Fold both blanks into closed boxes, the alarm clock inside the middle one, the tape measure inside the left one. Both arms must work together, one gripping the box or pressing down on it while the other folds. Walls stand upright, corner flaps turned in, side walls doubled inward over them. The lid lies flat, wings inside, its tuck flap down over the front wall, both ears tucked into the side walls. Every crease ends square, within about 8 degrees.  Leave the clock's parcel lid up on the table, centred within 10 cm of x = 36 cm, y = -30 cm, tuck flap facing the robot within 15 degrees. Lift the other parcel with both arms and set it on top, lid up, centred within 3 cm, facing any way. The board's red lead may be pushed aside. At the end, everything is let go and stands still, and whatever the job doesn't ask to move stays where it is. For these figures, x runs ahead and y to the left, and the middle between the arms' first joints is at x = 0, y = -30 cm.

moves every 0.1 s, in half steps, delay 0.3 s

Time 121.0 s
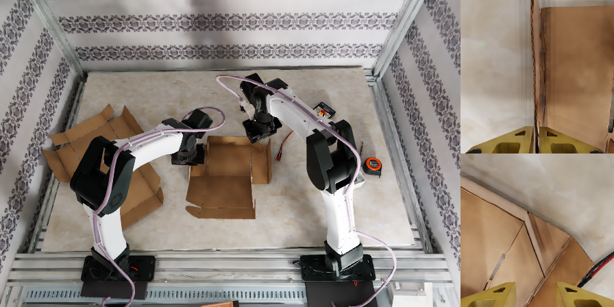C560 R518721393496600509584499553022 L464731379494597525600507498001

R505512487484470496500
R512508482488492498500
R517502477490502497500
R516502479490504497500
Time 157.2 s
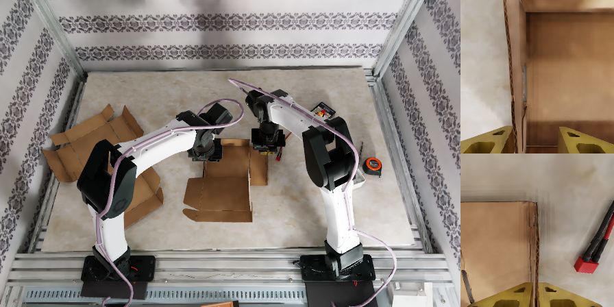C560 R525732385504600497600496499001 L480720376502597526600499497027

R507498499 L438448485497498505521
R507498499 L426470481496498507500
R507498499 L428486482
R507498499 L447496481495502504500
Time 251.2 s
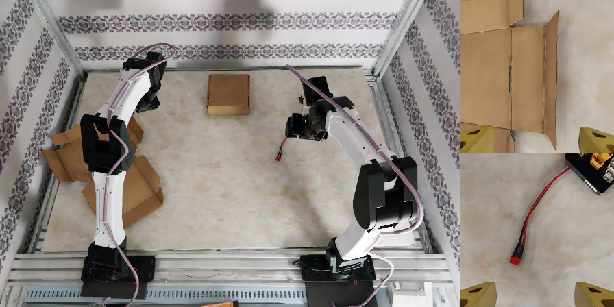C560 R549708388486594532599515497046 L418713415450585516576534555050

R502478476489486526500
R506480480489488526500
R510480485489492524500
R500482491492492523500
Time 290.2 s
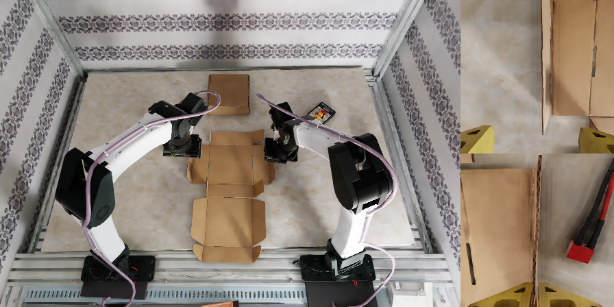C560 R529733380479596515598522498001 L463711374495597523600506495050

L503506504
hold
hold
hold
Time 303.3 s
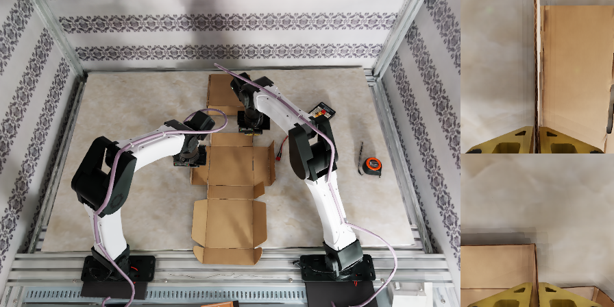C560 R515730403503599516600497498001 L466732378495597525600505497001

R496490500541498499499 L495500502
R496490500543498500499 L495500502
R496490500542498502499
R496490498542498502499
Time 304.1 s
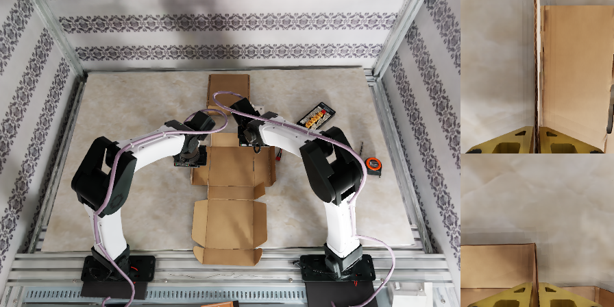C560 R515729399504586550600497497001 L466732378496597525600505497001

R496496498524498502499
R497500501508496502499
hold
hold
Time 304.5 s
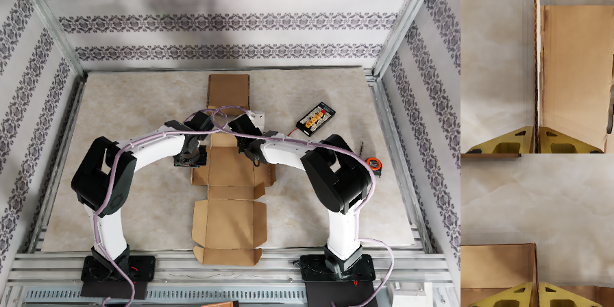C560 R514728397505575566600497496001 L466732378496597525600505497001

R495502502499494502514
R495502502499494502508
R496502500499494502505
R496498503
R497494505
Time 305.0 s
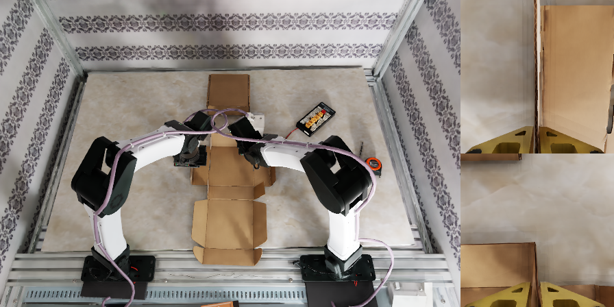C560 R514729396504575566600497497011 L466732378494597525600506497001

R498490508
R498490508
R501494507487504502500
R503498504470504502500
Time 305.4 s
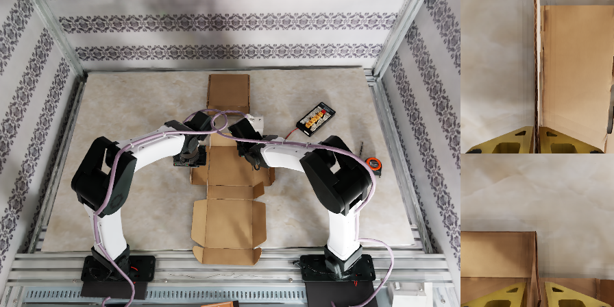C560 R514730395503576565600497499009 L466732378494596526600507497001

R502498501455504503500
R504500493444504502500
R506508476436504500500
R509514466433504498500
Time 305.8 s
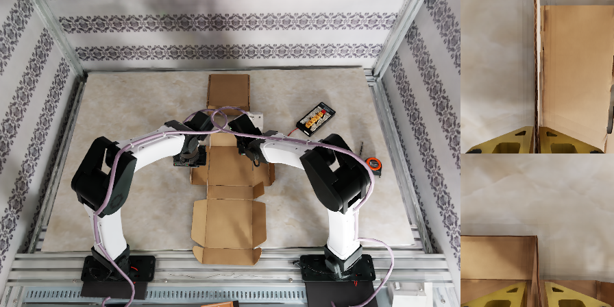C560 R513729397503580560600497499009 L466732378494596526600507497001

R511516458431504497500
R513512455429504496500
R514508453431504497500
R514506448431502497500
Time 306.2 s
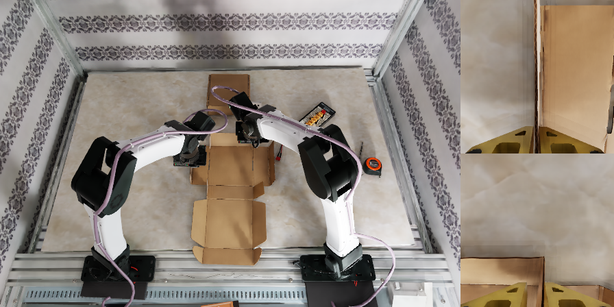C560 R512728400502593537600498500009 L466732378494596526600507497001

R516502445432502495500
R517500443432500495500
R517500452453498495500
R518500458473498495500
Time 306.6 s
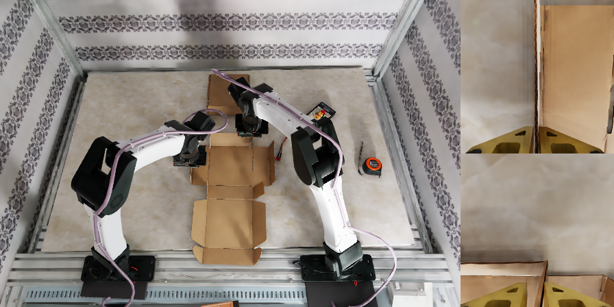C560 R512729401501599515600499498009 L466732378494596526600507497001

R516496457483498493500
R509494466489500494500
R507486474493500496491
R506484476493500496491
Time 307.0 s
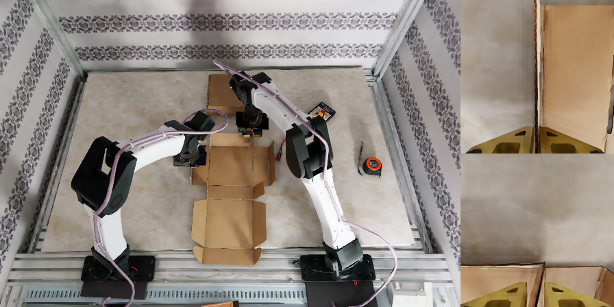C560 R513731399502600498600498499009 L466732378495597525600506497001

R503482477494500499500
R503482477494500499500
R505484478494500499500
R503482474510500498499
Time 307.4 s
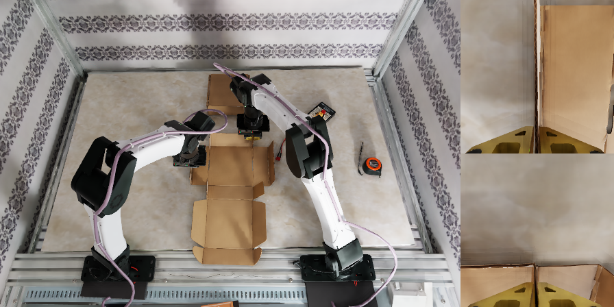C560 R514731399503600498600497499001 L466732378494597525600507498001

R499484472528498499499
R494486477537498499499 L500498504
R485490490544498499499 L497498510504494502500
R479498500543500500499 L492498514504490502500
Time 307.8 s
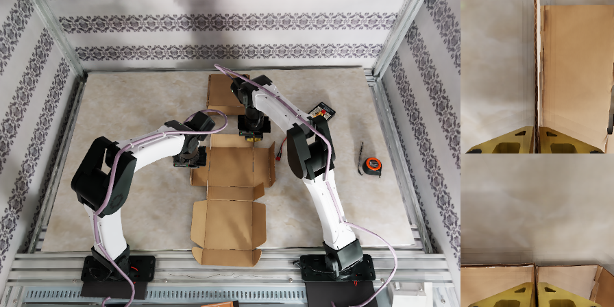C560 R515731396503600499600497499001 L466732377495597524600506495001

R480502503542502502499 L492498514505490503500
R481504501540500501499 L494498515504490502500
R481504501540500501499 L494498515504490502500
R480504499540500501499 L495498513504490502500
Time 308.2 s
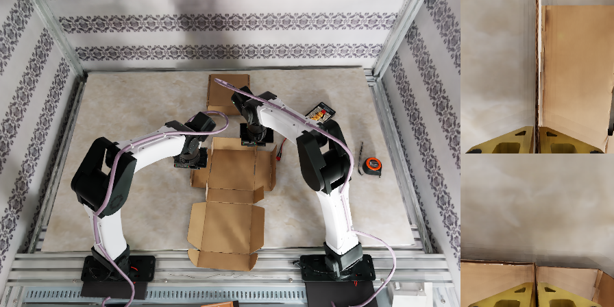C560 R516729392504598517600496499001 L467732376496597523600505493001

R480504496540500501499 L495498513504492502500
R482506495540500501499 L495498513506494501500
R485506494538500502499 L497500514506494501500
R485508494538500502499 L499500515506496501500
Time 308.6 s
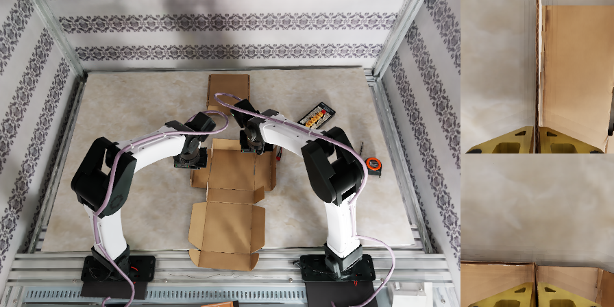C560 R516731391504593536600497499001 L467732376496597522600505494001

R486508492538500500499 L499500515504496500500
R488510493538500500499 L500500513504496500500
R488512493538500502499 L500500513
R489512494524500502499 L501500512
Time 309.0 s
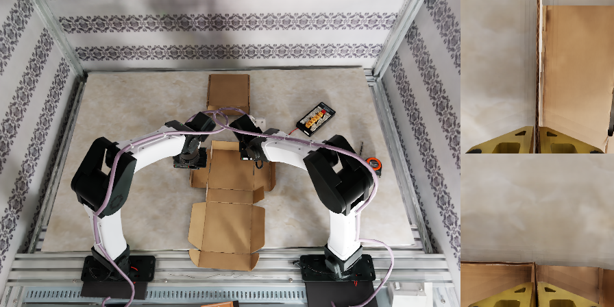C560 R515732389503583555600497498001 L466732376495597522600506495001

R488512493511500501499 L502500508
R488512493 L504502505
R490514493 L504504505
R490514493 L504504505
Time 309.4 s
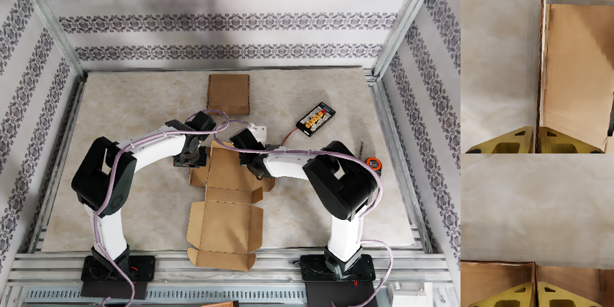C560 R515732389503575566600499497001 L466731377493597524600508496001

R491516495 L504504505
R489516494 L504504505
R489516494 L504502505
R489516494 L504502505
R489514494 L504504505
R489516494 L503502504
R489516494 L504502505
R491514495 L504502505
R491516495 L504502505
R494510503502500496499 L503502504
R496504512 L504504505
R498498517 L505504503
R499496522503500499499 L505504503
R500496521503500499531 L504502502
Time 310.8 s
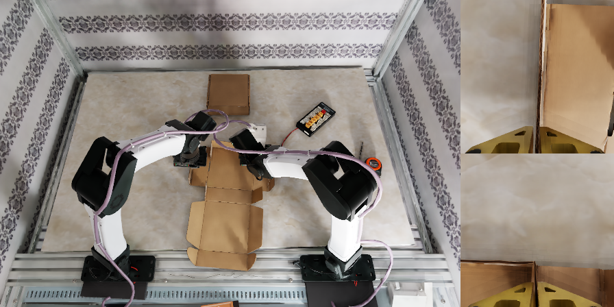C560 R515732389503575566600499497001 L466732377493597524600508496001

R500498516503502499531 L505502503
R496478500503500499520 L506502497
R490456485 L512512473490518502500
R487438477 L511516463486520504500
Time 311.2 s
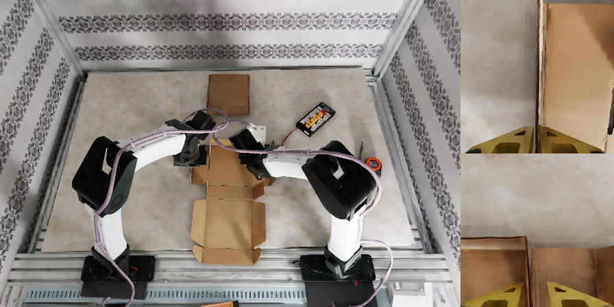C560 R515732389503575566600498497030 L465730381493596528600505505001

R490416481510502507500 L510514464486520504500
R498406487511506508500 L506514467486518504500
R504410488511510508500 L500514470486514504500
R504434500511510506500 L494512477489510503500
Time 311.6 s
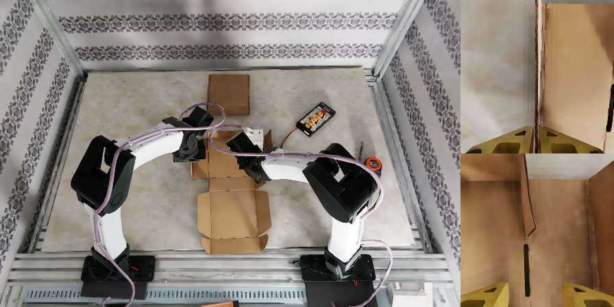C560 R514731384503578563600494502031 L465730382494595530600504506001

R501452514512510507500 L491512479491506504500
R512446502512510507500 L492510482494504503500
R519430481511510508500 L494504490
R528416461510510510500 L497500496
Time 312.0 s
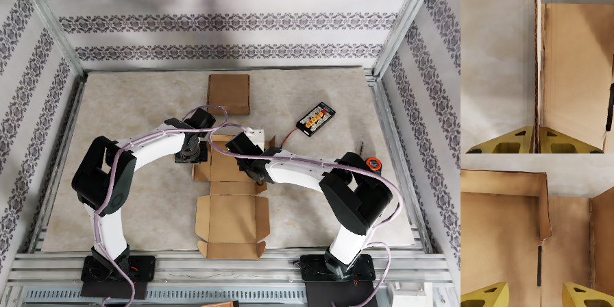C560 R514725378502578562600495503031 L467731380496596528600504499001

R526426469510510507500
R522446467494510515519
R521464461478510520519
R515470456467508528510
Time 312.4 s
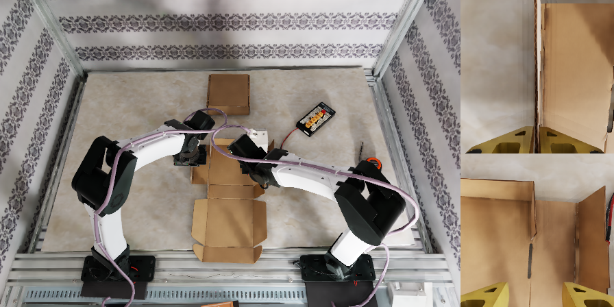C560 R516718373501578562600497503031 L466732378495597525600506498001

R505466457463506535500
R499466468462506537500
R495464472464504537500
R492464473467502537500
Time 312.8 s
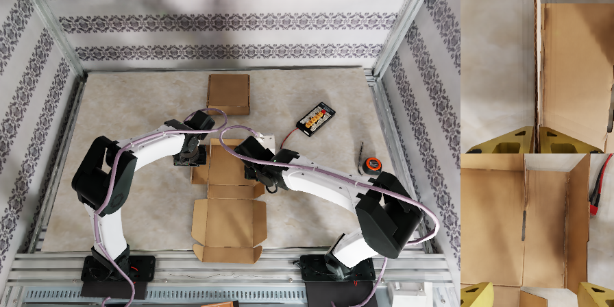C560 R519716363497587549600502503049 L466732378495597525600506498001

R491464475469502536500
R490462476472502535500
R487462482476500532500
R485460490482500529500
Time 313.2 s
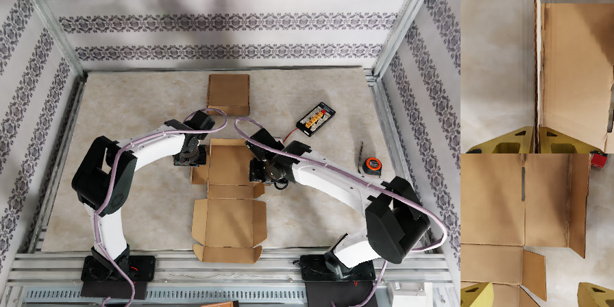C560 R521716356487595529599514499049 L466732378495597525600506498001

R485460494486500526500
R485460499489500526500
R488460501489500524500
R488462501491498525500
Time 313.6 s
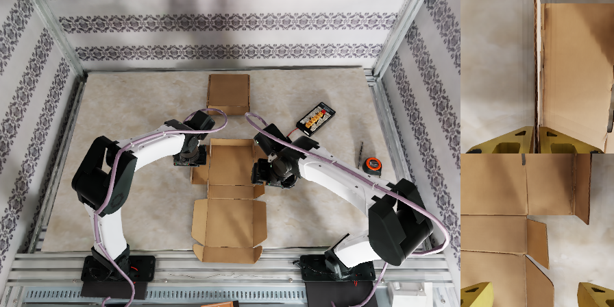C560 R521716352478596515597523495049 L466732378495597525600506498001

R487462507496498520500
R488464514503498515500
R487466520510498510500
R489468524513500509500
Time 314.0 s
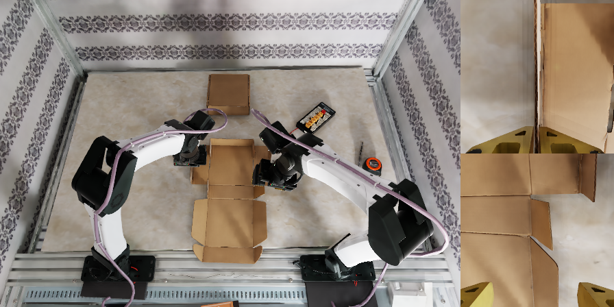C560 R522715349473596507596527493049 L466732378495597525600506498001

R489468526513500509500
R490468527513500509500
R490466527513500509500
R490468527513502509500
R490468527513502509500
R489470524511500508500
R492476519508500506500
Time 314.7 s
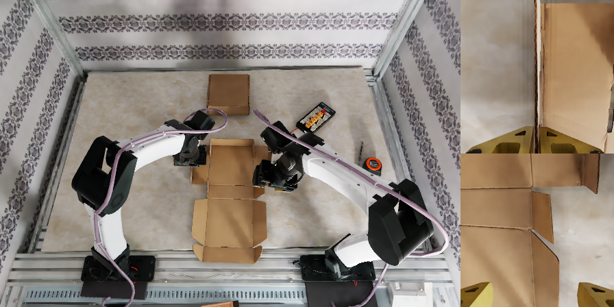C560 R521715348472596505596528494049 L466732378495597525600506498001

R498488512504502505500
R499496506
hold
hold
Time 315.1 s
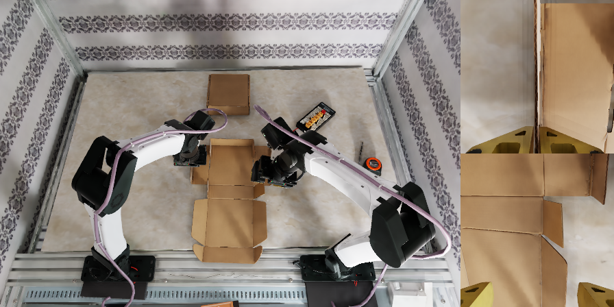C560 R520711350469595509595531495049 L466732378495597525600506498001

hold
R497532501
R497562501498500504500
R501578498
R501588498
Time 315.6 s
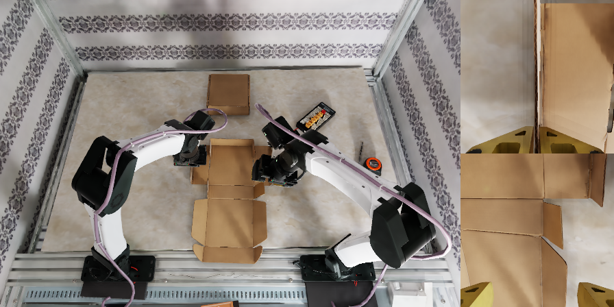C560 R520711351469594510595532495049 L466732378495597525600506498001

R494592506498498504500
R494602508
R494606506498496504500
R494574506
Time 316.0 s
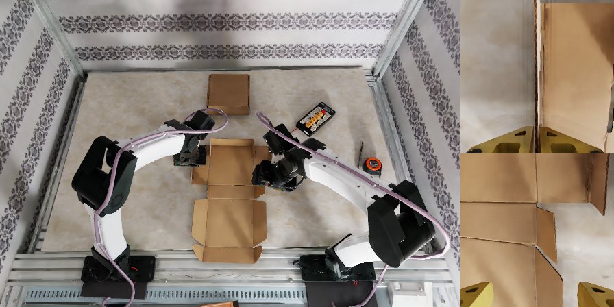C560 R521720351467594510594533494050 L466732378495597525600506498001

R495540504
R495512504
R499510497
R503512495
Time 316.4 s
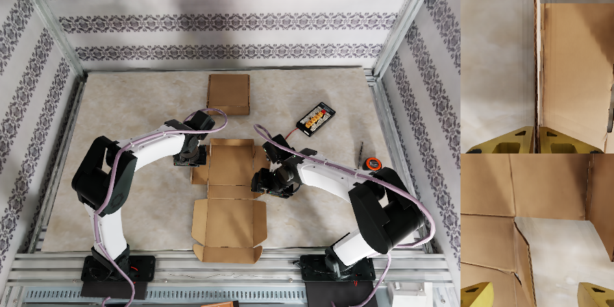C560 R520731352466594509594534495050 L466732378495597525600506498001

R484510496
R468508496
R456506497497498496500
R456510497
R470514497497502494500
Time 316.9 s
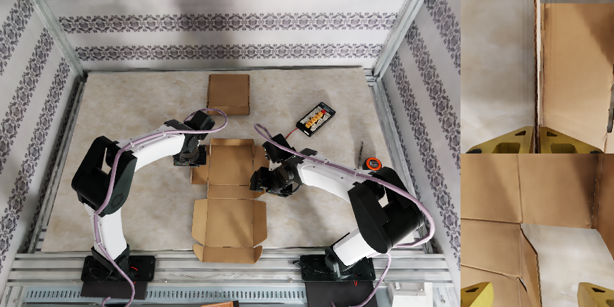C560 R519731353464593510593536496050 L466732378495597525600506498001

R494518499496504478500
R507520499497502464500
R512520495497502455500
R520524488494502452500
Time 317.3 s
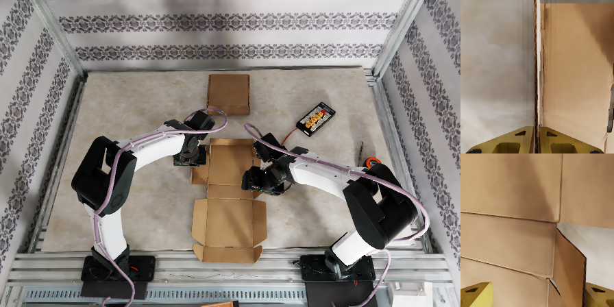C560 R513730353463593509593537499050 L466732378495597525600506498001

R526528482493504449486
R530528482494504447486
R529526484502504449492
R530524487510506451500
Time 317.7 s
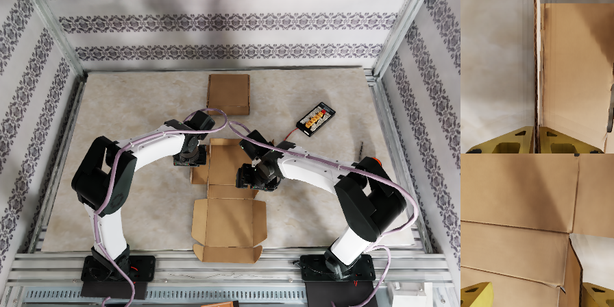C560 R510729354475596511597525502046 L466732378495597525600506498001

R532522487520506458500
R532520490528508465500
R531520494535508473484
R531520496538508480484
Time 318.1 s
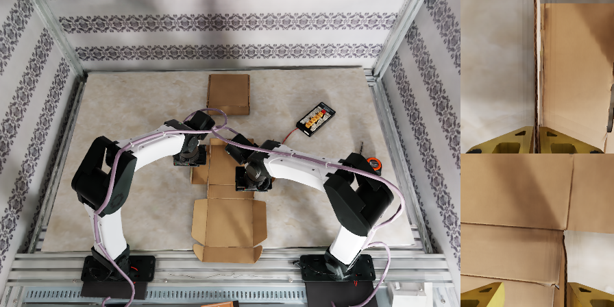C560 R509729353492598516600508504036 L466732378495597525600506498001

R525508504543508487492
R516498513548508494500
R512496516550508495500
R513498514550508495500
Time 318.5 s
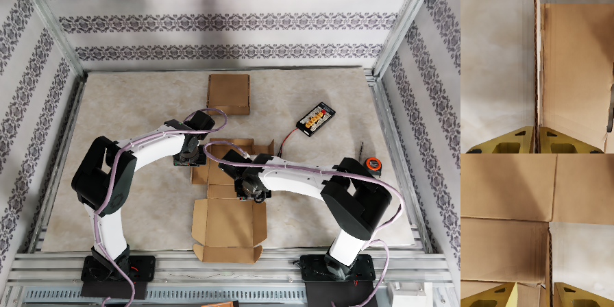C560 R512732351501596529600498505020 L466732378495597525600506498001

R512496516550510495500
R512494516551510498500
R511490517553508499500
R512490516553508499500
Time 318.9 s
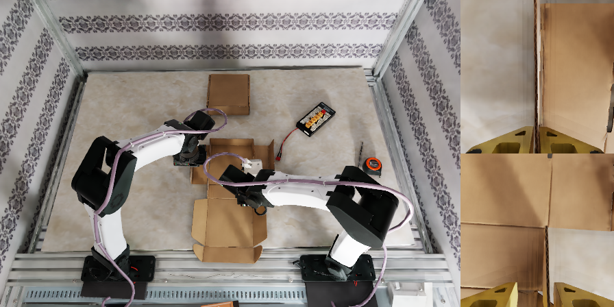C560 R512733351501589545600497505020 L466732378495597525600506498001

R512490516539508498500
R511490513525510500500
R511492513518510500500
R514496508513508498500
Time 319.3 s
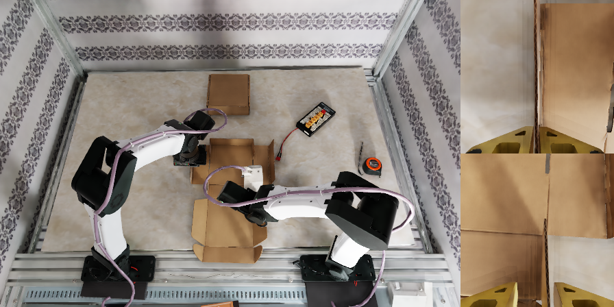C560 R512733351501579561600495505020 L466732378495597525600506498001

R515498506512508495500
R518498505512508495500
R518498505510508494500
R515500501509506496500
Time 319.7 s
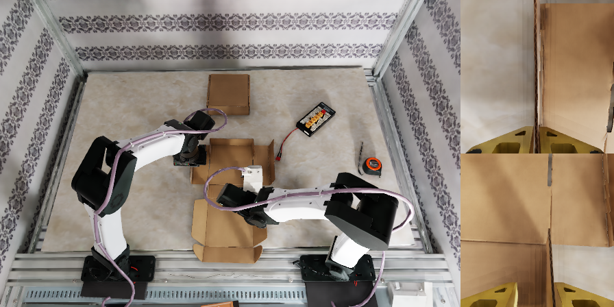C560 R511732352500576565600497503020 L466732378495597525600506498001

R513504500505504496479
R510506498503502495479
R504502500501500498494
R503502499
